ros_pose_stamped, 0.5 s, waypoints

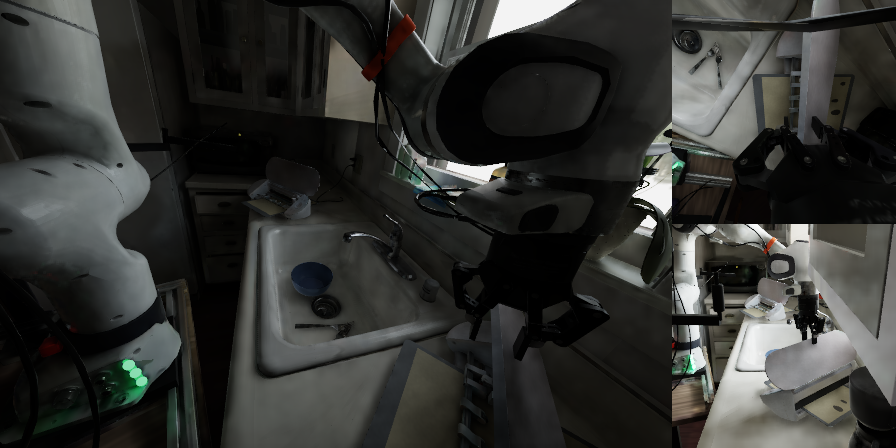R 427 -404 207, 3 -10 -99, 36 -93 10, 46. Camera 120 -421 441, 56 71 -42, 81 -58 11
pose: {position: {x: 0.4270, y: -0.4037, z: 0.2075}, orientation: {x: 0.982, y: 0.183, z: 0.008, w: 0.050}}
gripper: {position: 0.0455}

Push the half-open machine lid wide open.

pose: {position: {x: 0.4578, y: -0.4797, z: 0.2390}, orientation: {x: 0.973, y: 0.182, z: 0.024, w: 0.138}}
gripper: {position: 0.0459}
